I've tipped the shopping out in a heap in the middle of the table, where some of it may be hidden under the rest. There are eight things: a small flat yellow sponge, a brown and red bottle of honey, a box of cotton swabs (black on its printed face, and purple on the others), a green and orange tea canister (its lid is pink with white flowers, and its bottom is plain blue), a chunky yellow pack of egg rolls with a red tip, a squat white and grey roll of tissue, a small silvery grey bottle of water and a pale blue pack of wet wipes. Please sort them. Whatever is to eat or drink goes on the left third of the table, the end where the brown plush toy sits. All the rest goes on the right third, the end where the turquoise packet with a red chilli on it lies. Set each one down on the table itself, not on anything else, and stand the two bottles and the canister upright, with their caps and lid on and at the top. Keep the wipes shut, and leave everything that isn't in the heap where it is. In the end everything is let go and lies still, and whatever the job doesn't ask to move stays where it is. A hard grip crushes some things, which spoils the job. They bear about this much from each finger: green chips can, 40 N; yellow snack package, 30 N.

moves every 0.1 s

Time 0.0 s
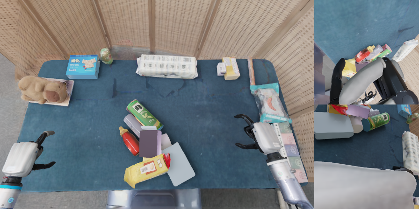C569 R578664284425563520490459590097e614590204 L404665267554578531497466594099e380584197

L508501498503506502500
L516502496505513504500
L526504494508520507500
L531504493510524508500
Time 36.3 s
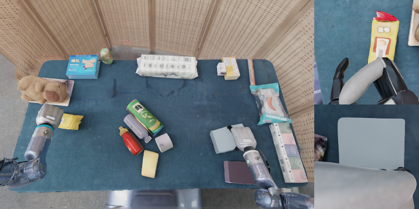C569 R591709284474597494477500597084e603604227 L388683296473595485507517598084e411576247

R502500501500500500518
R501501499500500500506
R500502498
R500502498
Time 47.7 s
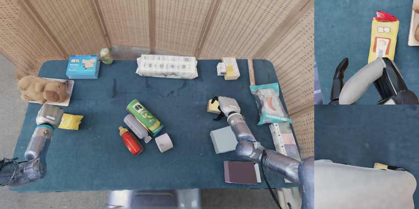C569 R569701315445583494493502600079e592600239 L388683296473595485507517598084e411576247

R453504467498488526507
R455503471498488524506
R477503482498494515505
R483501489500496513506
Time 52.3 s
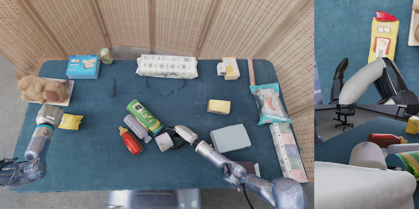C569 R513704281412527460456487589058e591628227 L388683296473595485507517598085e411576247

R497470499
R496469498
R496480498
R496492499
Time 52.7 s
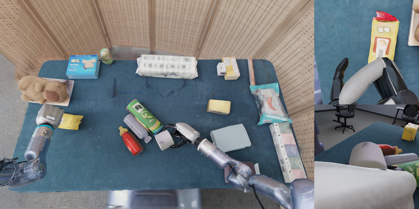C569 R513695281412526460456486589058e596621227 L388683296473595485507517598085e411576247

R498500499
hold
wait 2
R515495506502501493490
R531491512504502487490
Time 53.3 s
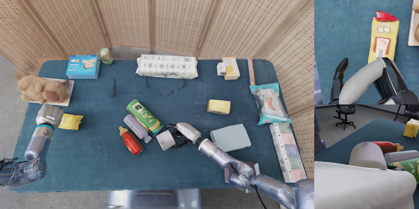C569 R517695282414533462456488589058e598618226 L388683296473595485507517598085e411576247

R546485520506503481490
R551485520507503477490
R556485522508503476490
R555487521508503476490
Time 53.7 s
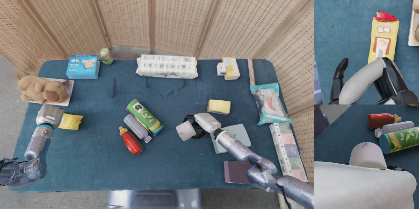C569 R540690292430565472457492590058e606604222 L388683296473595485507517598085e411576247

R557491523508503475490
R556492523508503476490
R558496524509503474490
R560500523509503473490
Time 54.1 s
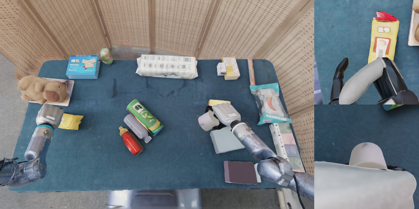C569 R562688301454587483459496591058e606594223 L388683296473595485507517598085e411576247

R560503523509503474490
R561505525509504474490
R563509526509504473490
R561512525509503473490
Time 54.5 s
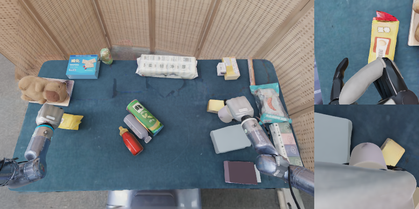C569 R589691312494600498462500593058e601595230 L388683296473595485507517598085e411576247

R558519523509504475490
R556523522509504477490
R541527516506503484490
R531526512505502488490
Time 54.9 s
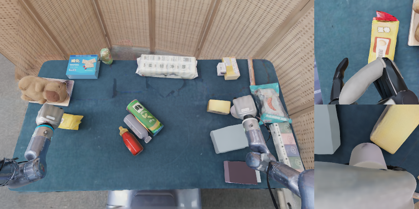C569 R605700319518598506466500594058e596610233 L388683296473595485507517598085e411576247

R518521507503501493490
R511517502501501497490
R507507502501501499540
R505502500500500499540
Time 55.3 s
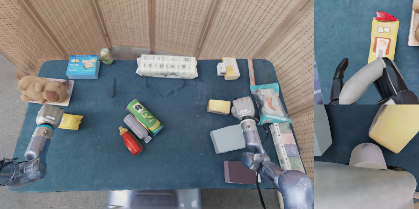C569 R609707321524597509467499594070e592620233 L388683296473595485507517598085e411576247

R502502498499500499530
R501501499499500499509
R501500500500500500505
hold
